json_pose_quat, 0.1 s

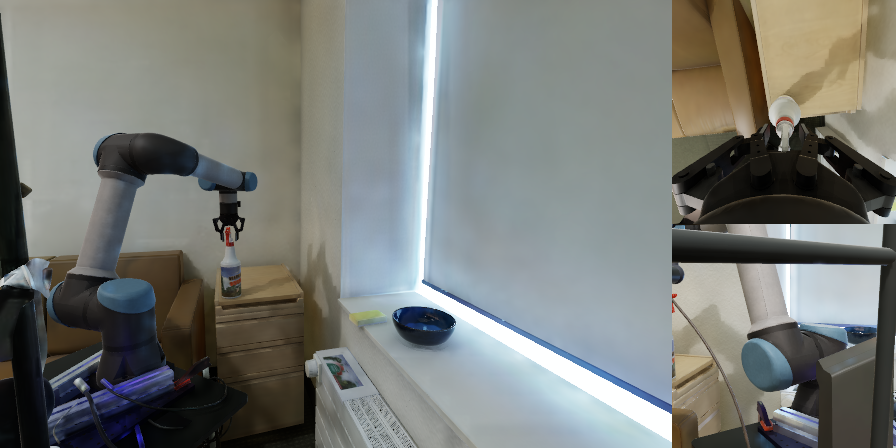R 606 253 265, 0 0 -100, 62 -79 0, 47. Camera -476 -811 530, 89 44 -14, 45 -89 1
{"arm": {"position": [0.606, 0.253, 0.265], "rotation": [0.002, 0.945, 0.327, -0.001], "gripper": 0.047}}

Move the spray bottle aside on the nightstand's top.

{"arm": {"position": [0.606, 0.253, 0.262], "gripper": 0.006}}
